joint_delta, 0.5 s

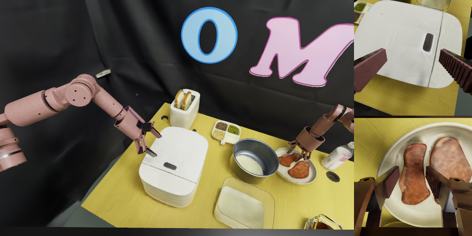R joints -50 57 135 -8 -2 62 32, 549 -616 32, 2 0 -100, -94 -34 -2, 46. L joints -133 -76 140 -97 -62 72 26, 442 74 260, -7 -57 -82, -99 12 0, 80. Torso joints 200. Base. Camera 60 -1 805, 70 0 -71, 1 -100 0

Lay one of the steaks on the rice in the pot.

R501505533499466500497499 L491502497494494508493501 T492 B500500500
